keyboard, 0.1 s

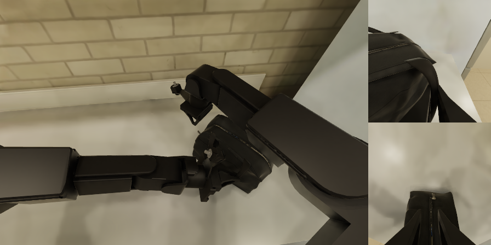R 44 438 361, -1 100 1, 64 0 76, 23. L 131 423 157, 97 26 5, 8 -11 -99, 8. Base. Camera 569, 0 78 63, 100 0 0

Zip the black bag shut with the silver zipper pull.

R> d2 f2 w2 e1 L> x8
